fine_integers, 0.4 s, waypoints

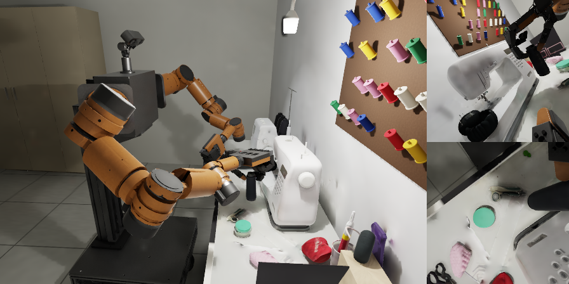R 515 -183 172, 0 9 -100, -97 -24 -2, 17, tips -95 -78 144, -98 -113 137, -70 -126 141, -37 -90 42, -19 -109 35. L 403 6 123, 80 -55 -25, -54 -83 12, 111, tips -95 60 160, -149 177 145, -124 198 142, -37 91 43, -19 109 34. Camera 456 -1215 715, -10 93 -34, 99 10 0
51476,-18256,17216,-24180,18985,843,1750,-9496,-7837,14445,-9827,-11282,13706,-6962,-12643,14102,-3744,-9048,4225,-1876,-10904,3507,40330,570,12309,21195,-5224,15863,11131,-9544,6009,15969,-14857,17698,14455,-12424,19825,14185,-3694,9065,4258,-1876,10922,3413

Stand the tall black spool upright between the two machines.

51813,-9789,20743,-25429,17353,6,1479,-9495,-7839,14443,-9797,-11273,13778,-6946,-12645,14159,-3780,-9069,4158,-1891,-10912,3476,40312,563,12306,21204,-5216,15881,11045,-9515,6001,15971,-14861,17701,14451,-12444,19844,14169,-3694,9069,4268,-1897,10936,3374
